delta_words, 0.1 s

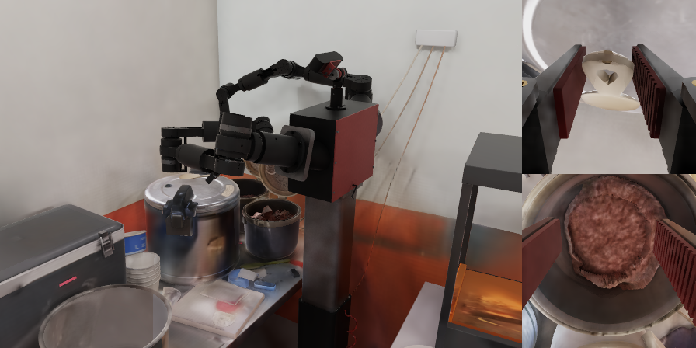R -140 746 2169, 10 99 10, 86 -14 50, 61. L -195 654 1749, -56 72 41, -47 13 -87, 31. Camera 1045, 0 34 94, 100 0 0

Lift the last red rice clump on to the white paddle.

R right 0 open 1 L left 1 down 3 near 1 tipaway 0 close 31
